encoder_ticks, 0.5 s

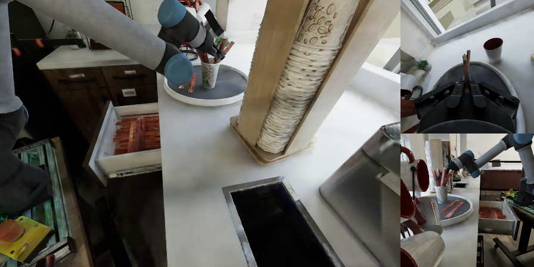R joints -196 -62 97 -180 -75 19, 799 -18 179, 83 4 -56, -23 -88 -41, 5. Camera 271 -527 403, 47 56 -68, 78 -63 2
-179,1348,3153,-3,1200,2266,5

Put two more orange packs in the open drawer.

-187,1338,3140,22,1207,2260,0
